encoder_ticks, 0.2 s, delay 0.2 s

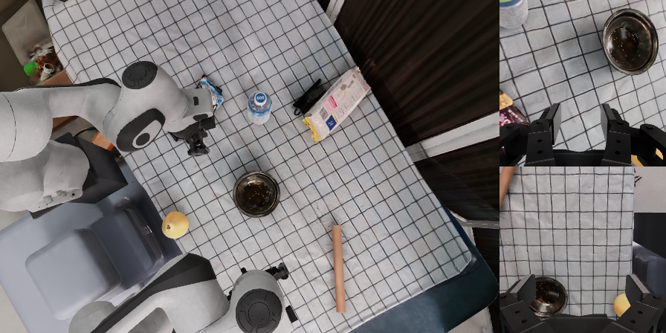R joints -1 -40 -1 -152 -1 112 45, 330 -260 314, -1 0 -100, -100 3 1, 85. L joints -7 -17 -13 -160 -45 149 -8, 383 88 176, 12 -36 -93, -34 -89 30, 38. Camera 394 -125 1347, 5 8 -100, 87 -50 0
2038,1589,2040,313,2040,3317,2564,85,1972,1857,1903,233,1538,3748,1959,38

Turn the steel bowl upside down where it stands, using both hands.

2038,1589,2040,313,2040,3317,2564,85,1894,2090,1878,346,1112,3860,1948,38
